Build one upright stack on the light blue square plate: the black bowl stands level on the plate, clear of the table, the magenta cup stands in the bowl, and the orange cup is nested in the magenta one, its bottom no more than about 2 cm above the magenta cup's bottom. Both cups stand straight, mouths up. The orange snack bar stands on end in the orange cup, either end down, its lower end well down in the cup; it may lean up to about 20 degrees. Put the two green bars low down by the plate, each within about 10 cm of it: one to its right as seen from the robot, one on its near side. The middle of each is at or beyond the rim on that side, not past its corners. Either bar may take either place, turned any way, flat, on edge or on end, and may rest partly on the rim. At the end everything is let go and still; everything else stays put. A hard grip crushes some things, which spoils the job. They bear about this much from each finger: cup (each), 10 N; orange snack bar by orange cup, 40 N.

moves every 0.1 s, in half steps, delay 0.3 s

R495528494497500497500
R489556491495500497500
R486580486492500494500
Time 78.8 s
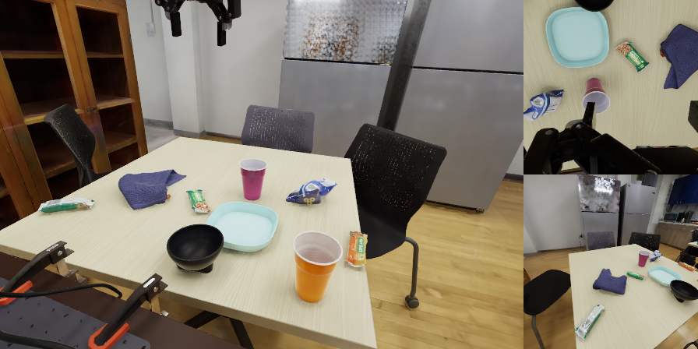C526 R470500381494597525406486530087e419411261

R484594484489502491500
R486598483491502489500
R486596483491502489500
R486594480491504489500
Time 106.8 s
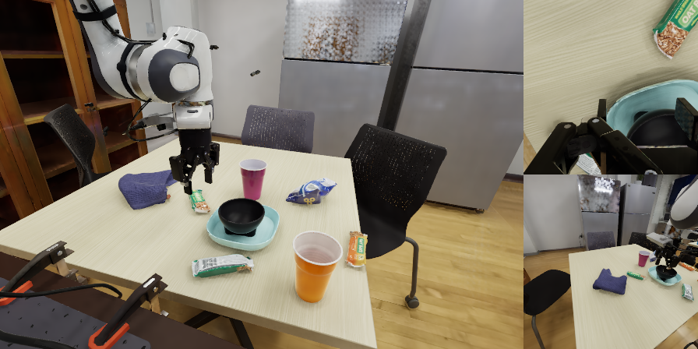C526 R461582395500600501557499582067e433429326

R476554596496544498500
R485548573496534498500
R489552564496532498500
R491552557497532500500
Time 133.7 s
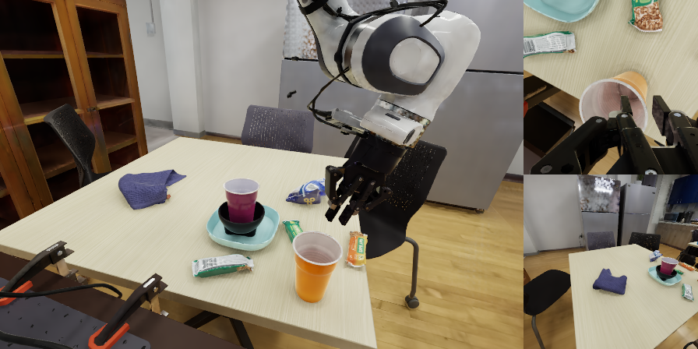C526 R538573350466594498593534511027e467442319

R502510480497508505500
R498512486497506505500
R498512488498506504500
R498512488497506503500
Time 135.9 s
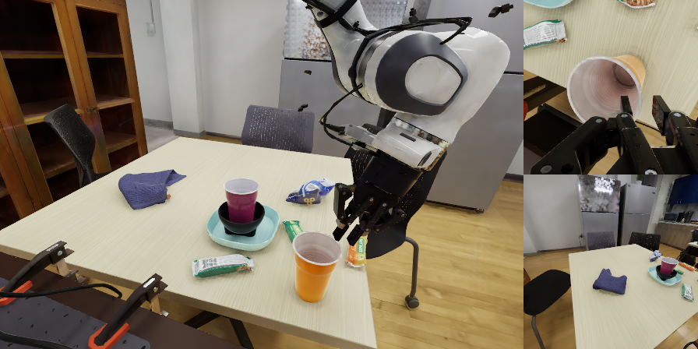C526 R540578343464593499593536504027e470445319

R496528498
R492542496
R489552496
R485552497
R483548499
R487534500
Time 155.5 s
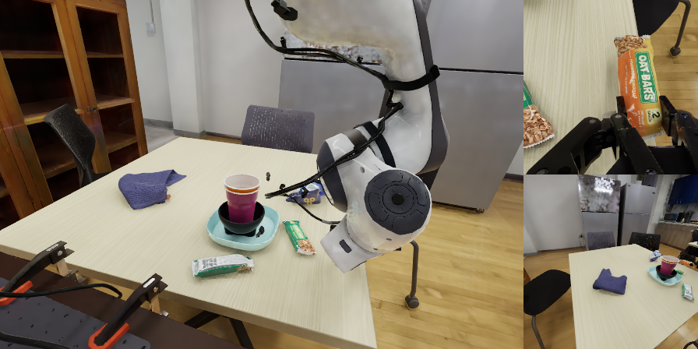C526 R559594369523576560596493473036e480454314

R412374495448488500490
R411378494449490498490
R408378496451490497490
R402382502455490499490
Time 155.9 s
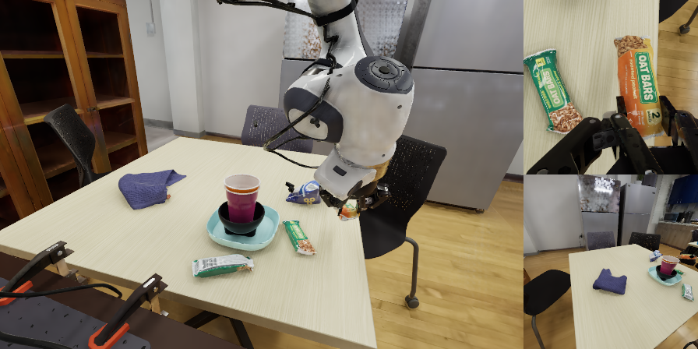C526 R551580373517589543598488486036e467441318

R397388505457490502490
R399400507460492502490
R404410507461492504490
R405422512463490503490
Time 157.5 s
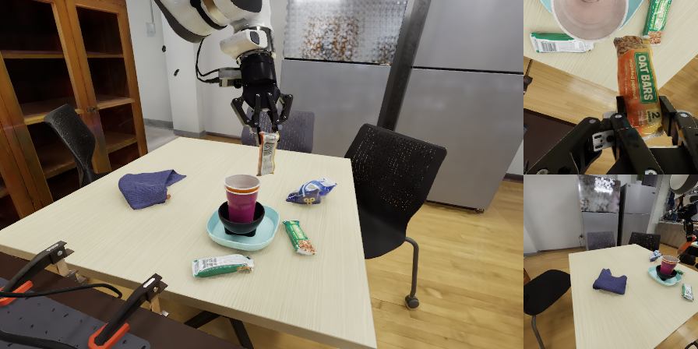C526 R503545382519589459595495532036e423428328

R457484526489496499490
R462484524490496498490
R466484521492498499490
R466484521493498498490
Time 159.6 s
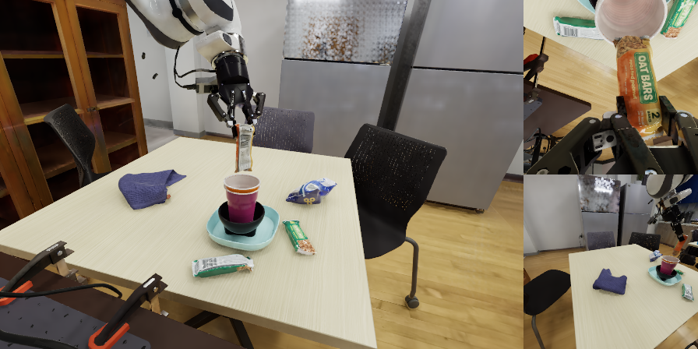C526 R491544388523581446592500538036e417434335

R500504494
R499504496
R499504498
hold
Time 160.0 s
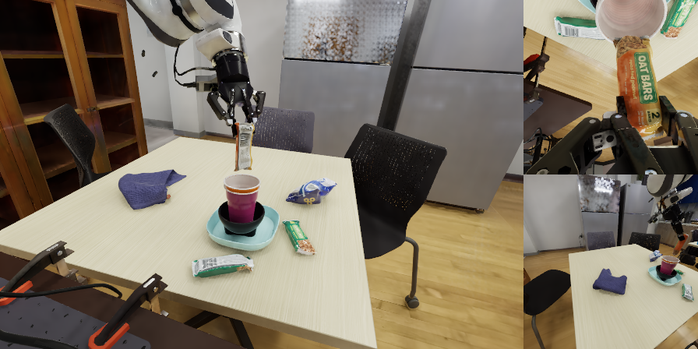C526 R491543388522581446592500538036e417434334

hold
R501502504
R501502504
R501522504
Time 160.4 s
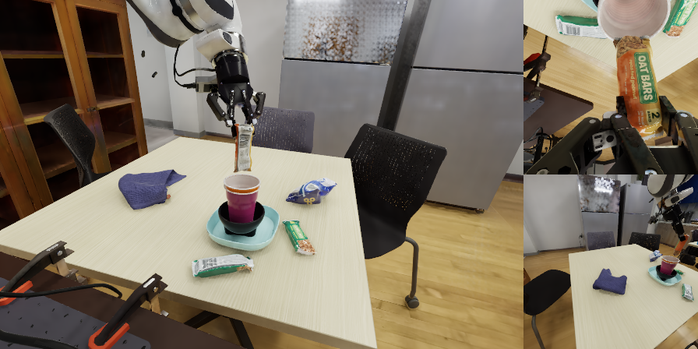C526 R491544387522581445593500538036e417434334

R501540504500498500490
R502562506
R505582506500500497490
R509594508
R512598508
R512598508
R513598510
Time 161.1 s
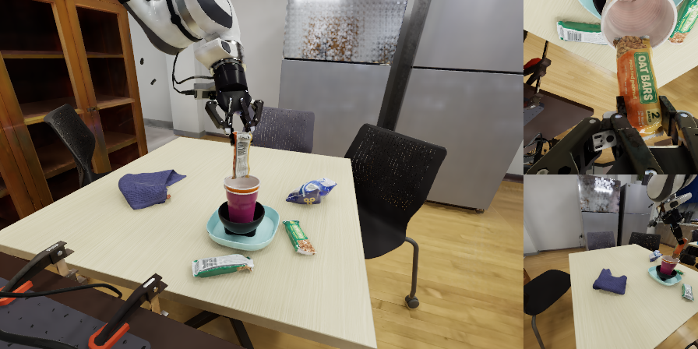C526 R490549387522581446592501538036e417435335

R512592508
R513588510
R512574511
R512562511
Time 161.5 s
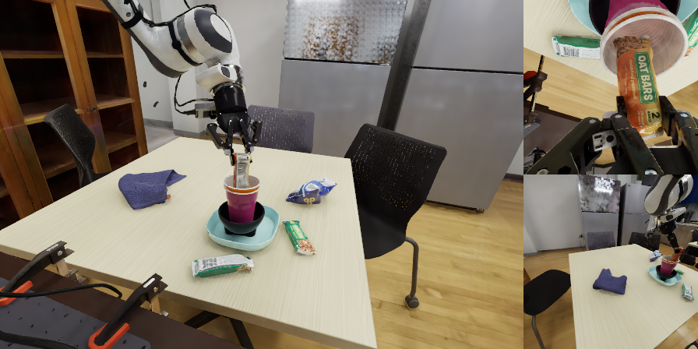C526 R490563386522581446592500538036e417441341

R512544514
R513530515
R513522515500500500514
R513518515500500500514
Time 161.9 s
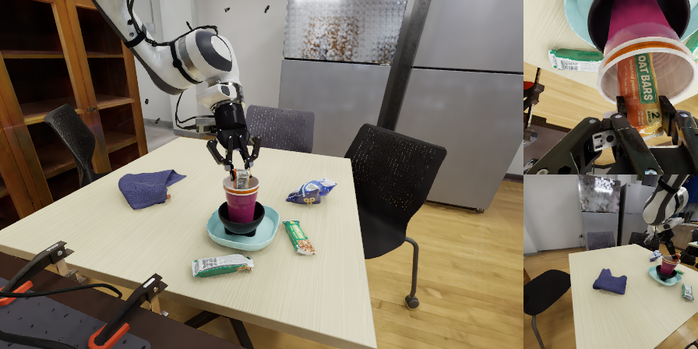C526 R490571386523581446592500538036e417445343

R513518512500500500514
R512518511500500500509
R507494518
R499466524
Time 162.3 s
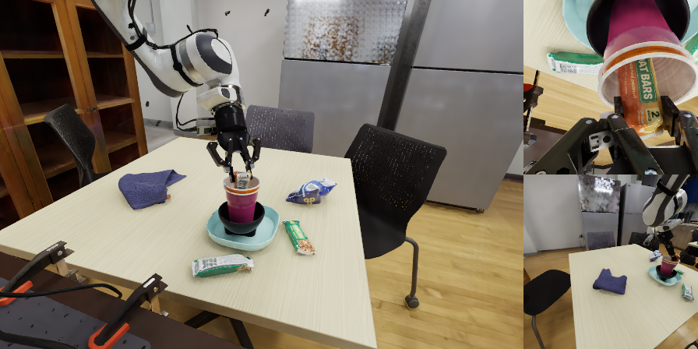C526 R490571386523581446592500538049e417446344

R492420531499500498538
R485380529497500500538
R486362514496500501536
R487358500496498501527
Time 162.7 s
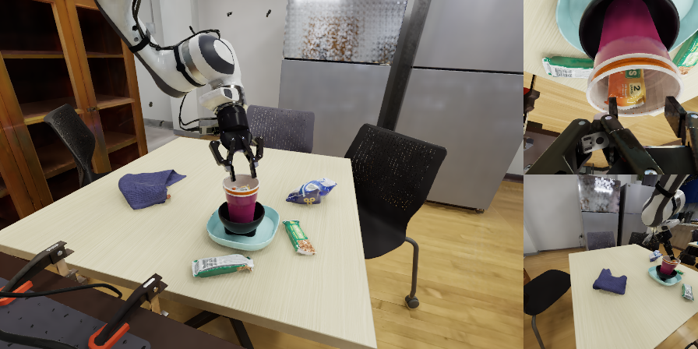C526 R492571389523582447592499538051e418447344

R490394488496498501518
R490434482494496502510
R492464478493496501500
R493482477492496499500
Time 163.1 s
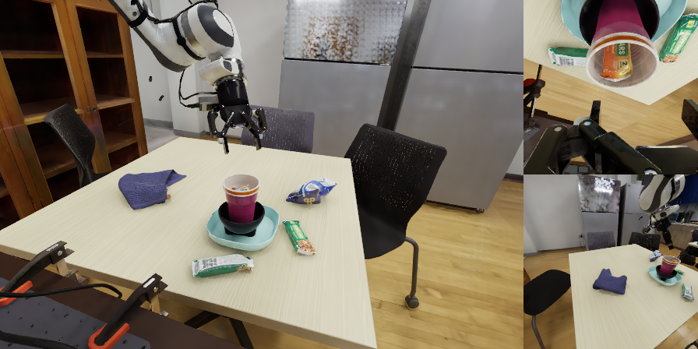C526 R491555395523582448593498537082e418443342

R495486475492496499500
R493486477492496499500
R495488481493496501500
R494490487
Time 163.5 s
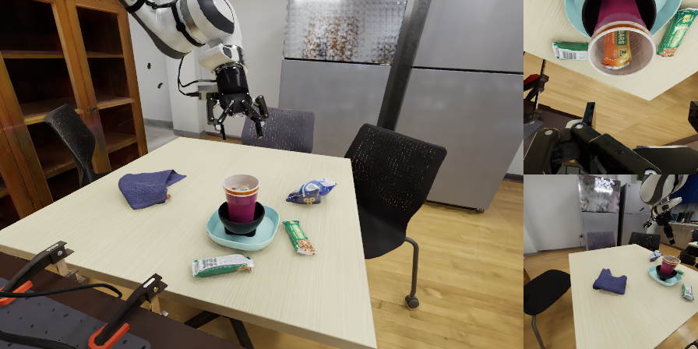C526 R491551395522582448593498536087e418440339

R495492491
R498494494
R499496498
R500496500
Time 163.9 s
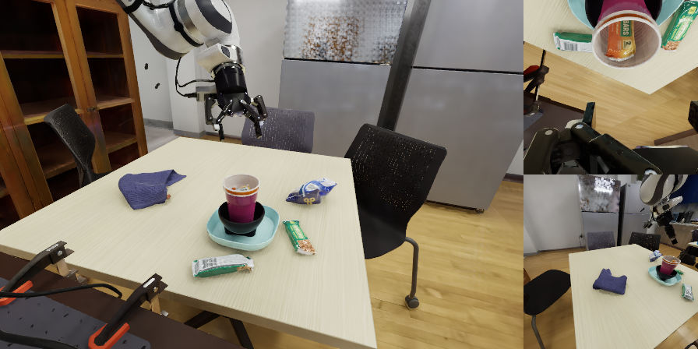C526 R490550393523581445593499538087e417440339

hold
hold
hold
hold
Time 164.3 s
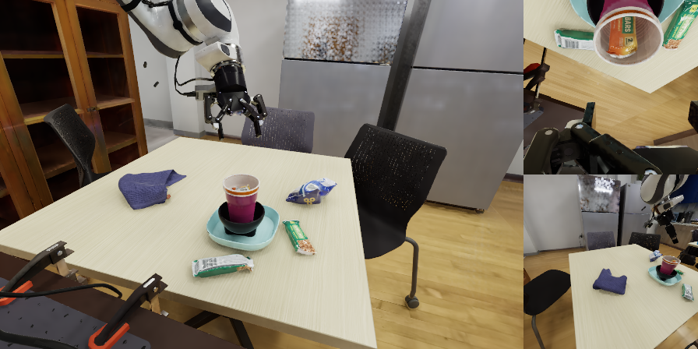C526 R490549392523581445592500538087e417439339

hold
hold
hold
hold
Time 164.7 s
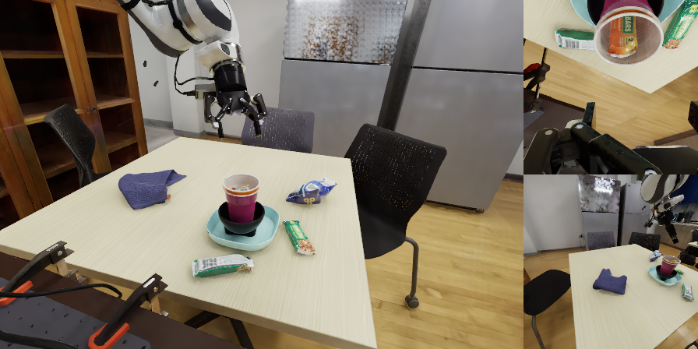C526 R490549392523581446592500538087e417439338

hold
hold
hold
hold
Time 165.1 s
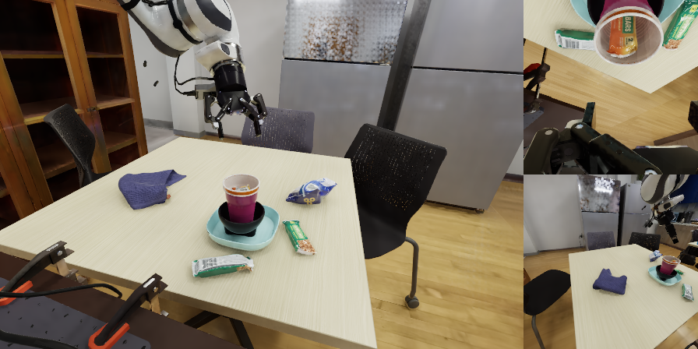C526 R490549392523581446592500538087e417439338

hold
hold
hold
hold
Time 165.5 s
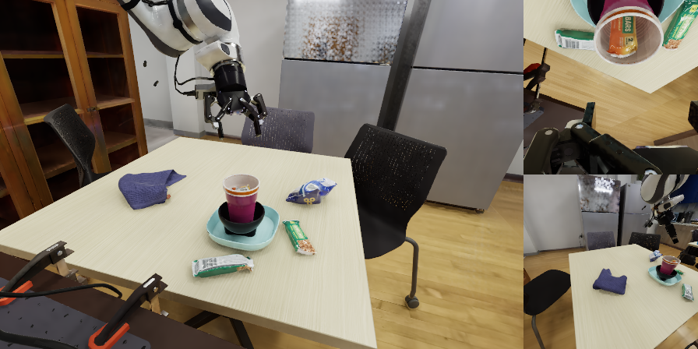C526 R490549392523581446592500538087e417439338

done
